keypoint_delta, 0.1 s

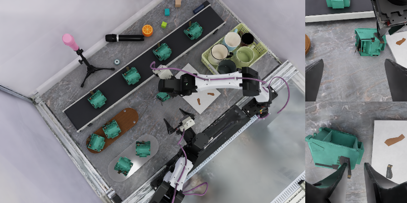R 87 1312 315, -31 90 32, 71 -1 71, 23. L 95 1249 177, -54 11 83, 84 2 54, 82. Camera 1402, 0 98 19, 100 0 0

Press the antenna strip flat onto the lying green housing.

R501507499504504497510502504 L500500500504500502496500497
